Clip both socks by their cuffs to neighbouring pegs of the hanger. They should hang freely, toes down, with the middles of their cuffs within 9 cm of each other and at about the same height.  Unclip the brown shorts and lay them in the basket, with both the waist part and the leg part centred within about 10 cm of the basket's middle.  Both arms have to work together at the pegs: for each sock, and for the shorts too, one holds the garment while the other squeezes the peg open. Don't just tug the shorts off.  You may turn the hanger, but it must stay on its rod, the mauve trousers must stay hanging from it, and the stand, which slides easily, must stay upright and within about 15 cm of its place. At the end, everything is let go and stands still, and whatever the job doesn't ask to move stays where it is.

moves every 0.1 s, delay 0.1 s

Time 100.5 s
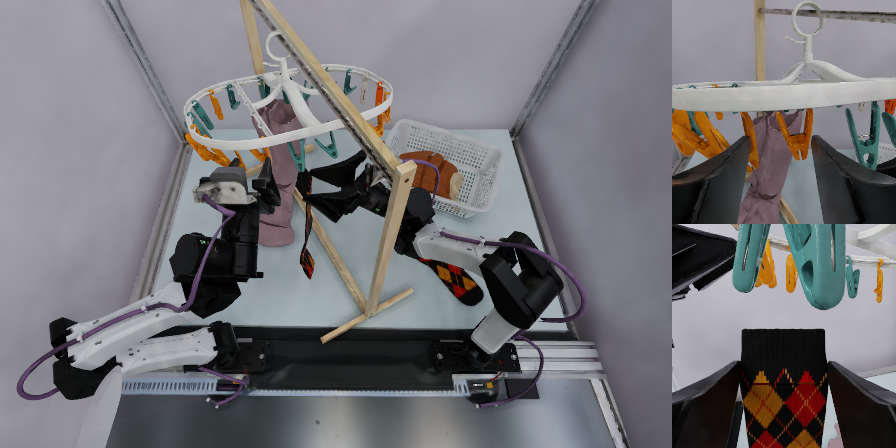C560 R482647362415451520514515598072 L460622358501466594600495497051

L507500521498503499500
L503499519498502498500
L501496517499501497500
L502497511499501497489
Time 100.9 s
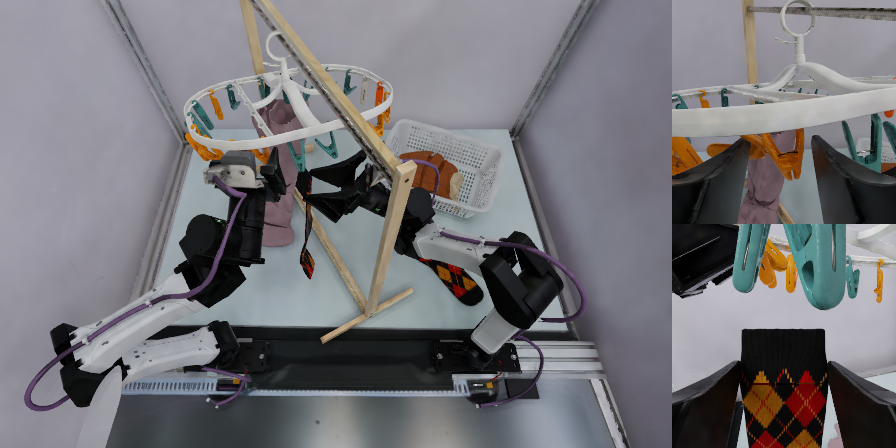C560 R482647362415451520514515598072 L462622364505468594600497494051

L502498507499500497489
L502499503499500497471
L500499502499499497478
L498499502499498496472
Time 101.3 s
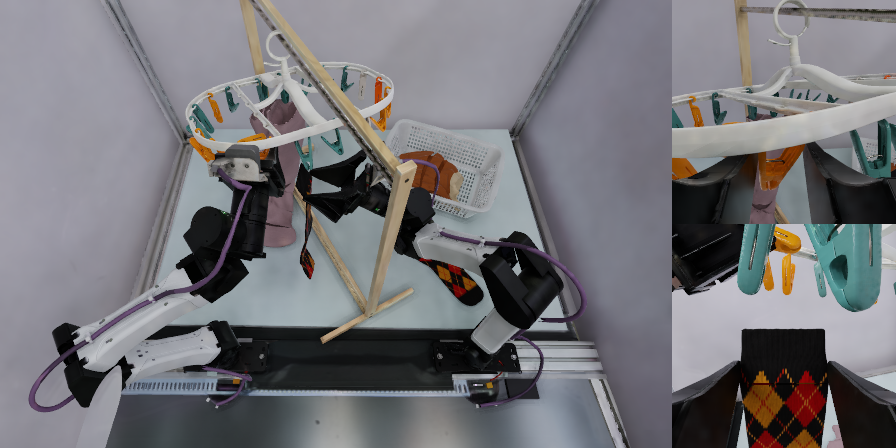C560 R482647362415451520514515598072 L464622366507468595600498492029

L496498501499497496484
L495497501499497496488
L494497500500497495491
L494497500500498495492
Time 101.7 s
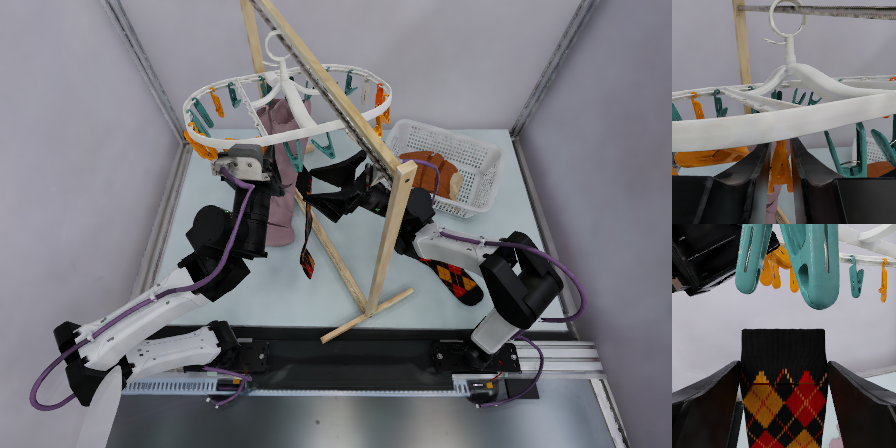C560 R482647362415451520514515598072 L465622367507468595600498492016

L495498500500498496492
R497498500503500500490 L496499500499498491490
R495496500505501500490 L497499500499498487490
R492494500507501499490 L498499500499499483490
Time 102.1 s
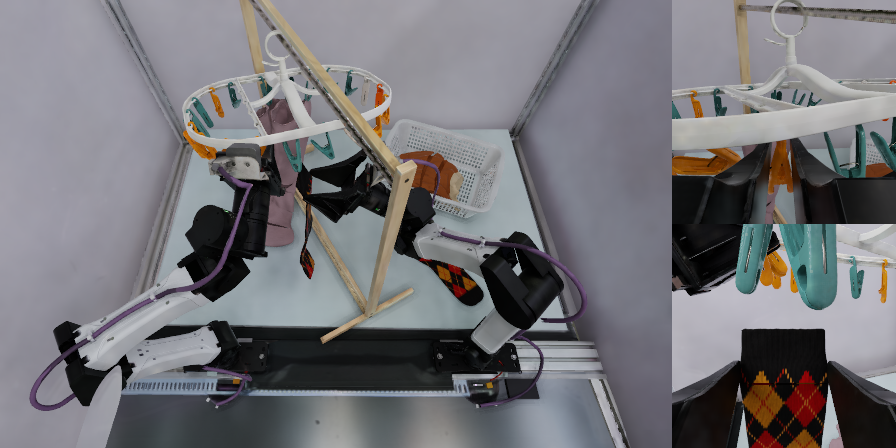C560 R482646362415451520514515598072 L465622367505469595600495493016

R490492500508501499490 L499499500499499482490
R488492500509502499490 L499499500499499481490
R486495501508502498490 L500500500499499481490
R488502503505502497490 L499500500500499486490
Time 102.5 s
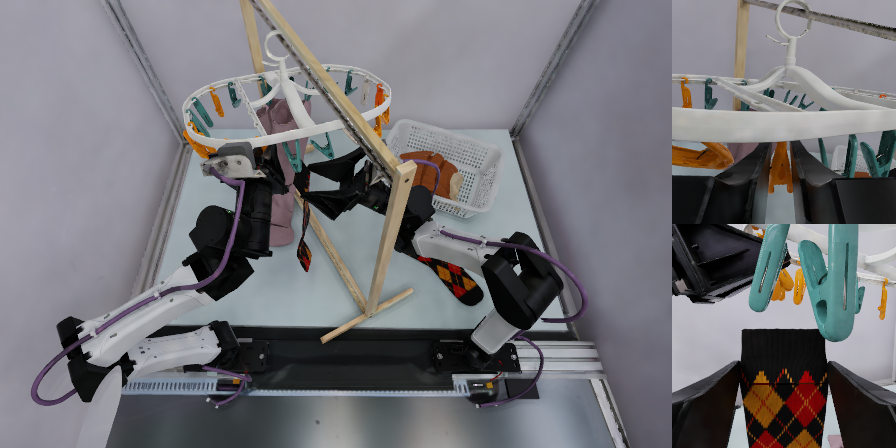C560 R481642361416448516515507599072 L466622367501469595598480493015

R487504505504502497490 L498500500500499486490
R487506506504502497490 L498500500500499486490
R487506505503501497490 L498500499500499488490
R486506506502501497490 L498501499500499491490
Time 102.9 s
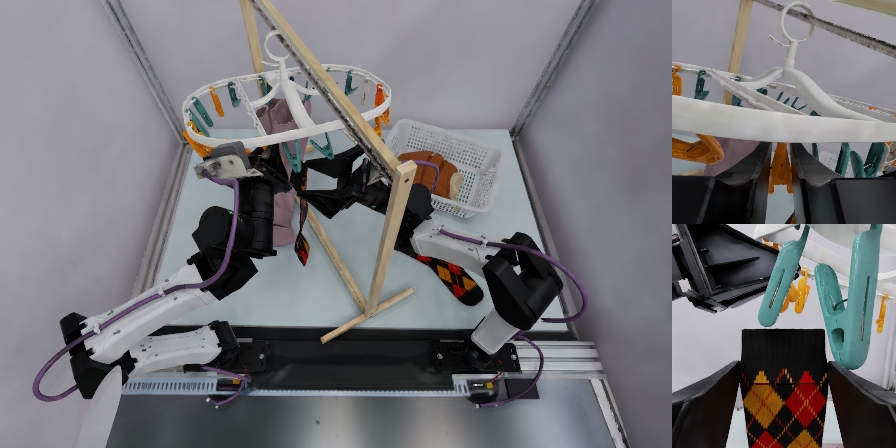C560 R480639360417447514517500599072 L466622367497469595594467492015

R486507507500500496490 L497501499499499495490
R487510507498500496490 L497502500499499497490
R488510506498500496490 L497503501
R490510505499500497490 L498503501
